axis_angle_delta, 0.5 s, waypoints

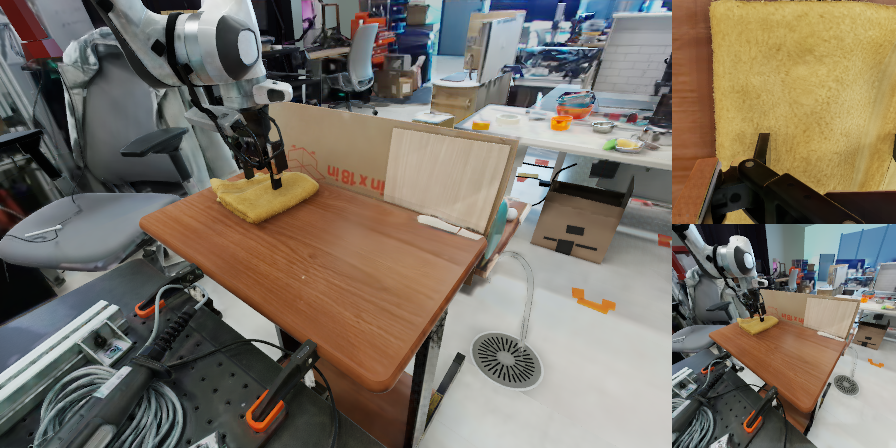R 577 232 31, -1 -1 -100, -1 100 -1, 88. Camera 201 -320 345, 61 57 -55, 65 -76 -6

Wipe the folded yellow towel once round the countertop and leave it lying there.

position: 0.1 0.1 -1.9; rotation: 0.96 -0.20 -0.18 0.5
